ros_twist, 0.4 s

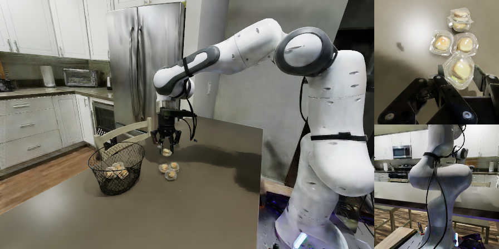R 546 60 66, -25 31 -92, 55 82 13, 46. Camera 223 559 408, 40 -85 -34, -89 -44 7

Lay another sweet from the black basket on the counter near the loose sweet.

twist: {linear: {x: 0.001, y: -0.001, z: 0.000}, angular: {x: 0.00, y: 0.00, z: 0.00}}
gripper: {position: 0.045}
